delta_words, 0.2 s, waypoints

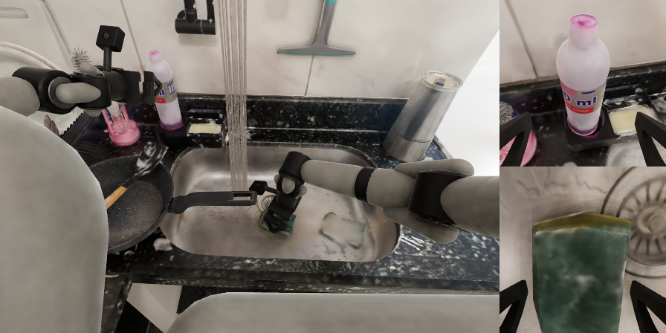R 94 655 411, -12 99 -3, 48 9 88, 89. L -259 289 556, 20 41 89, 98 0 -22, 89. Base. Camera 682, 1 72 70, 100 -1 0

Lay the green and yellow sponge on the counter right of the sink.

R left 4 down 4 near 2 tipaway 0 close 44 L left 1 near 1 tipaway 0 open 1 B500500500
